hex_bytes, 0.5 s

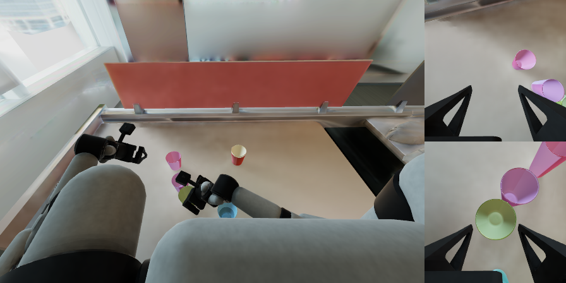R -86 620 295, -52 83 23, 40 0 92, 88. L -330 523 440, 16 82 55, 96 0 -27, 89. Base. Camera 706, 0 72 70, 100 1 0

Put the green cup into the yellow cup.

8FB7EA8E480381980A06C80080080080080080002E800800800
